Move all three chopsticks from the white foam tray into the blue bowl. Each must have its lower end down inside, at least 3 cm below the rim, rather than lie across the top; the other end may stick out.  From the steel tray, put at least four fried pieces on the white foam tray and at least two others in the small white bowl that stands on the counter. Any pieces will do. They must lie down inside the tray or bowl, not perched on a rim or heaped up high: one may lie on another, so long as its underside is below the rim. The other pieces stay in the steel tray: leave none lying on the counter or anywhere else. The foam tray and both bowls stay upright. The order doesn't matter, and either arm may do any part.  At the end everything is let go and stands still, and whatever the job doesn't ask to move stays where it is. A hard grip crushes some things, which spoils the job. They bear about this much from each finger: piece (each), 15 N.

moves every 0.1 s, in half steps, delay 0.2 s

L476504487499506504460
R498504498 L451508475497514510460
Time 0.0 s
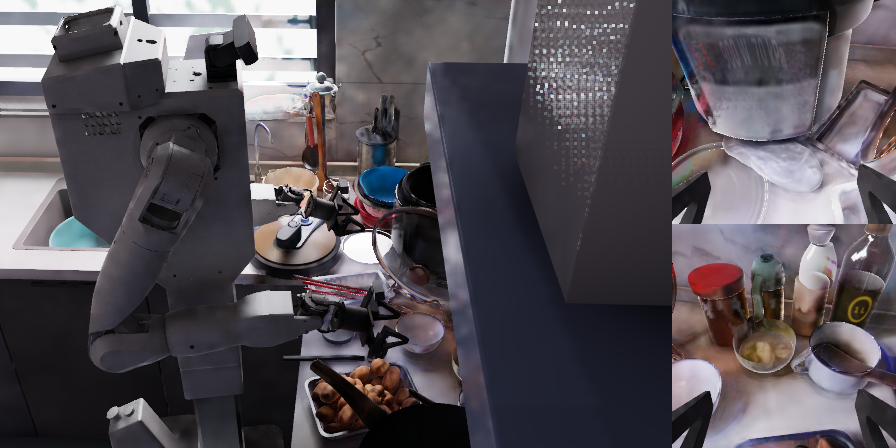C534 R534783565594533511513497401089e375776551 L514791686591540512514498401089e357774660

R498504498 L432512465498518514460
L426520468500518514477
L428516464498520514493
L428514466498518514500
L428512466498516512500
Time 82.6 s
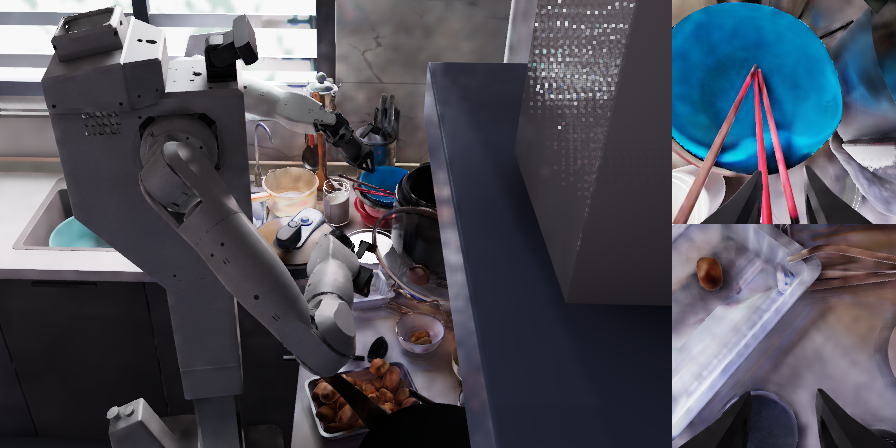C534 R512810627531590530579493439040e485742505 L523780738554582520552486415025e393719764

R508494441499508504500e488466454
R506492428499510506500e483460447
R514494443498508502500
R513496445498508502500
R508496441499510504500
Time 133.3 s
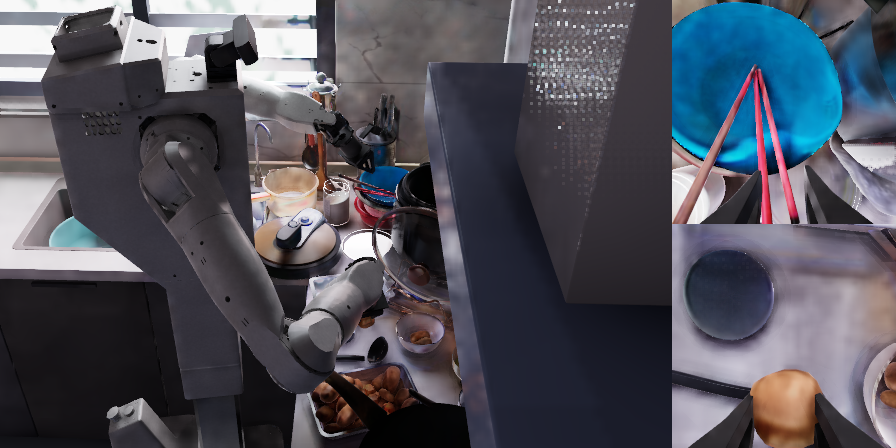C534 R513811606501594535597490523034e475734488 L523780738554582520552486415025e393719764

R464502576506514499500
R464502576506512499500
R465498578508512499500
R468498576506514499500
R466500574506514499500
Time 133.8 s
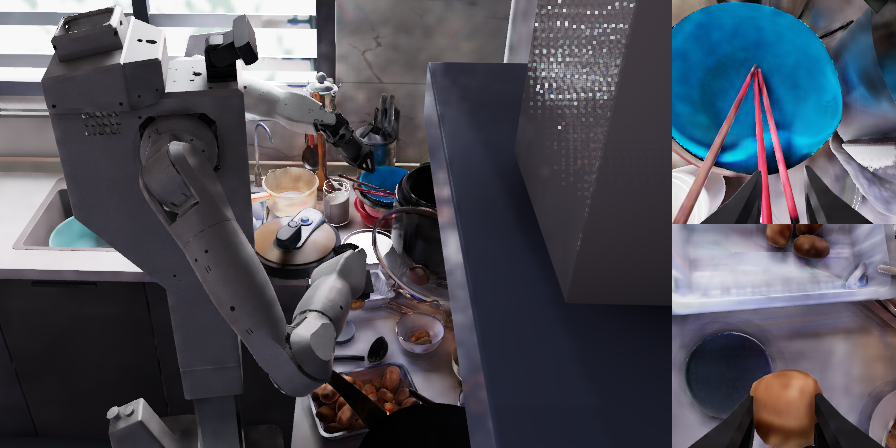C534 R507811623510591540598485509034e475745498 L523780738554582520552486415025e393719764

R478498574505514495500e579472555
R500490575505514491500e564486561
R497494570505510493500e543502558
R493498556504506497500
R486506530
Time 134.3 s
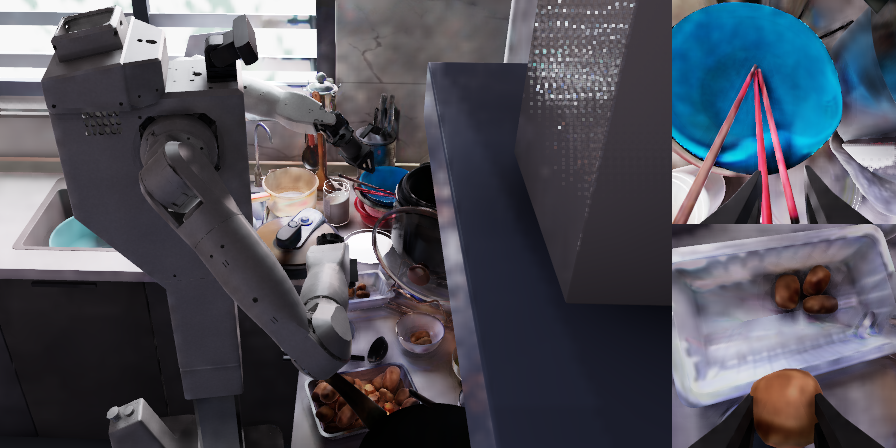C534 R501812639517589542598482497034e483746508 L523780738554582520552486415025e393719764

R492516515
R499518510e512498516
R500514512e516494516
R498506516500500498500
R504502519
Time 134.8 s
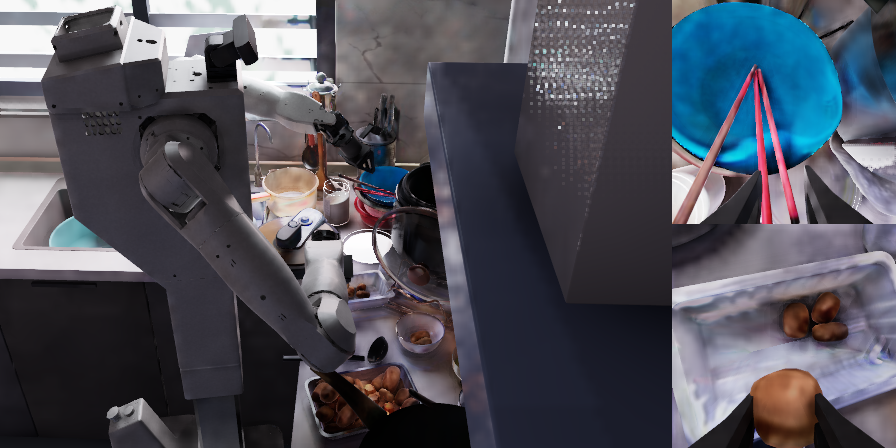C534 R498816645518589542598483495034e486748515 L523780738554582520552486415025e393719764

R500506512
R501508510e511494510
R499510510e513494510
R499506508
R505498507
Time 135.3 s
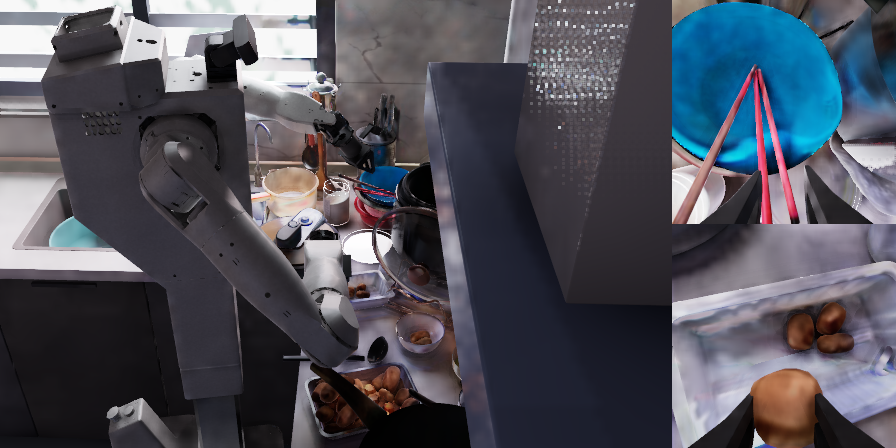C534 R497817648519589542598482494034e487749518 L523780738554582520552486415025e393719764

R506496503
R504498501
R504498501
hold
hold
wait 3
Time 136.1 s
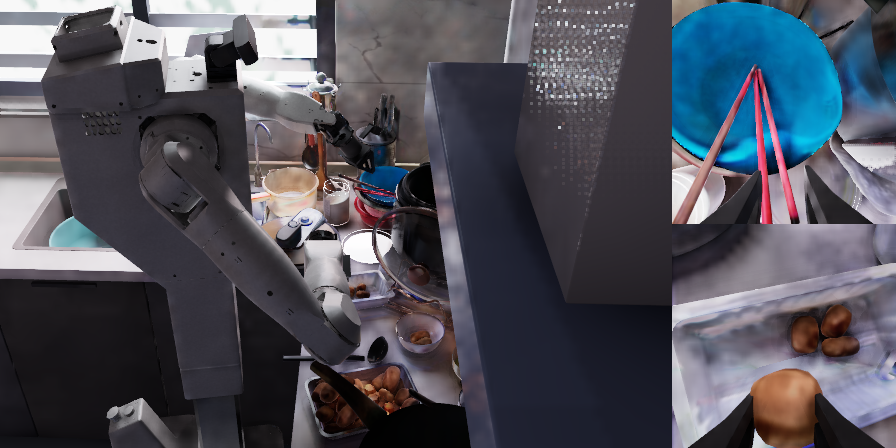C534 R497818649519589542598482495034e488748519 L523780738554582520552486415025e393719764

R502512502502502500500
R503524504
R505534505
R501534506500502502500
R497530506
R494524503
R494520503
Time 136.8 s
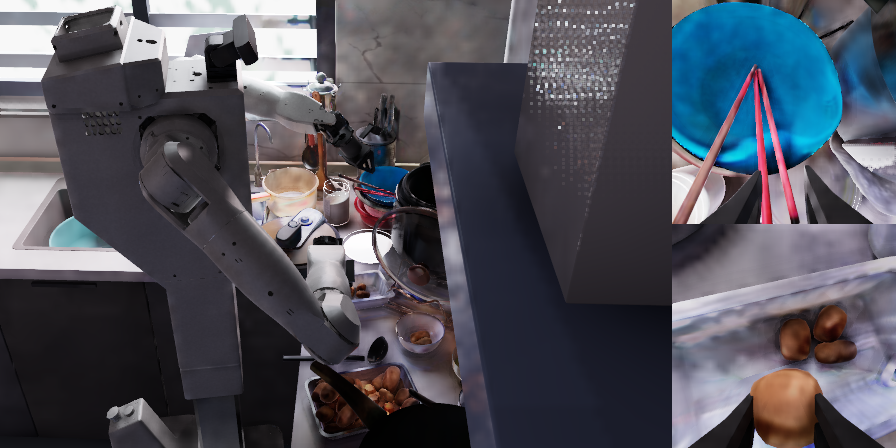C534 R500823650520588543598481492034e488750521 L523780738554582520552486415025e393719764

R496518503
R494518503
R494514501
R492514501
R494514499
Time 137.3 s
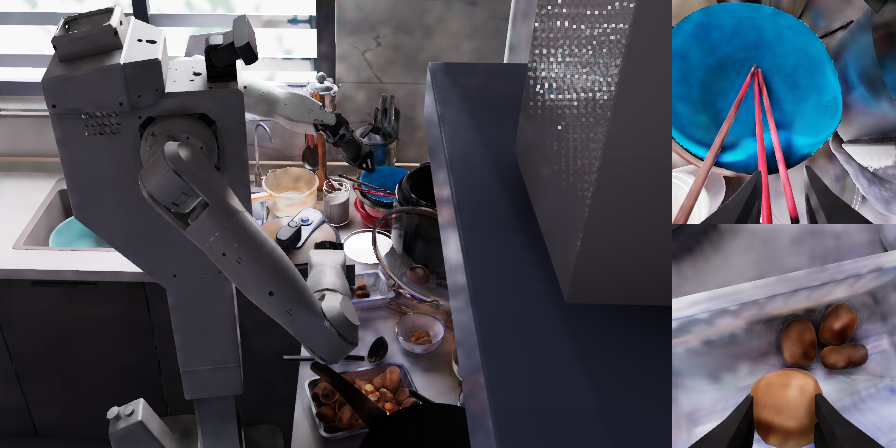C534 R501827650520588543598482491034e487751522 L523780738554582520552486415025e393719764

R494510499500500500519
R492506501500500500519
R492504501500498502511
R494502501
R496502501
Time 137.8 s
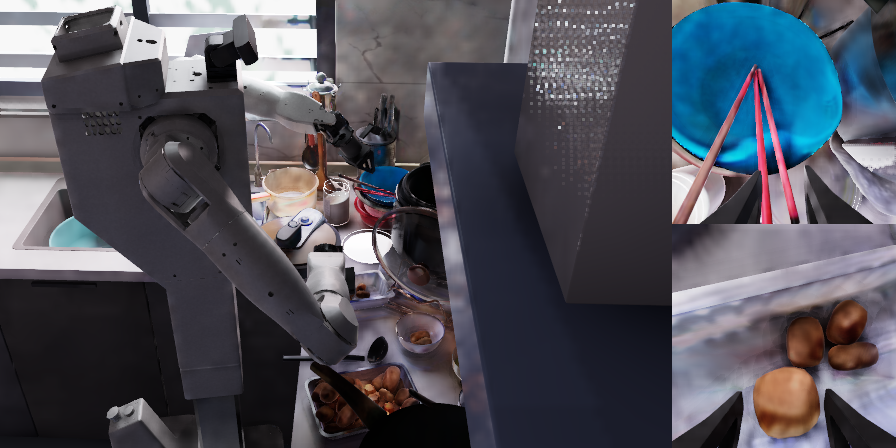C534 R500829650520588543598482491051e487751522 L523780738554582520552486415025e393719764

R496502501
hold
hold
hold
hold
hold
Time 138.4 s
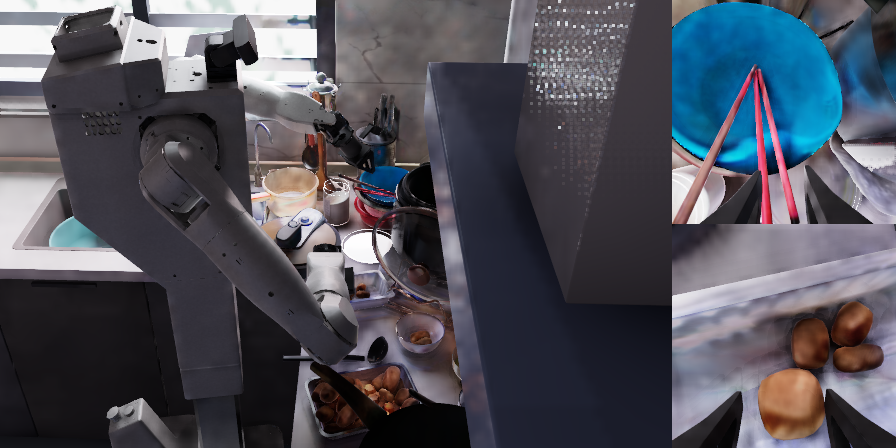C534 R499829650519588543598483492051e487751522 L523780738554582520552486415025e393719764

R500492498
R500484498
R499456496
R495428493
R499406474
R502402454
R500426439
R500450437e506450440
